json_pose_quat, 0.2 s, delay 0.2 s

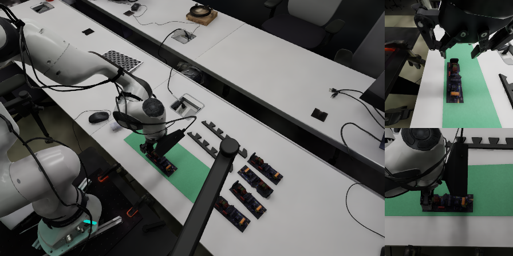R 383 32 119, -1 20 -98, 100 2 0, 75. Camera 145 -435 977, 41 39 -82, 69 -73 0
{"arm": {"position": [0.383, 0.032, 0.119], "rotation": [0.075, -0.697, -0.710, -0.070], "gripper": 0.075}}

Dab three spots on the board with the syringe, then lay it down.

{"arm": {"position": [0.381, 0.035, 0.125], "rotation": [0.077, -0.701, -0.706, -0.073]}}
